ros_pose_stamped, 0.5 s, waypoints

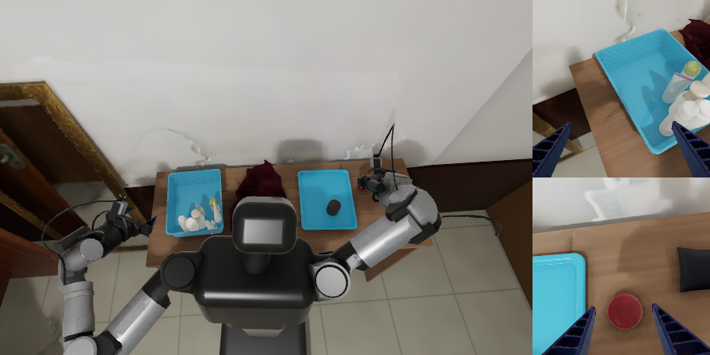R 473 -472 72, 64 0 -77, 0 -100 0, 58. L 239 428 218, 77 -28 -58, -34 -94 1, 103. Camera -195 -33 1263, 49 1 -87, 1 -100 0
right_pose: {position: {x: 0.4733, y: -0.4720, z: 0.0719}, orientation: {x: -0.940, y: -0.001, z: -0.341, w: 0.002}}
right_gripper: {position: 0.0582}
left_pose: {position: {x: 0.2389, y: 0.4276, z: 0.2184}, orientation: {x: 0.875, y: -0.148, z: 0.453, w: 0.085}}
left_gripper: {position: 0.1034}

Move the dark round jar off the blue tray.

right_pose: {position: {x: 0.4746, y: -0.4692, z: 0.1164}, orientation: {x: -0.940, y: 0.003, z: -0.341, w: 0.001}}
right_gripper: {position: 0.0594}
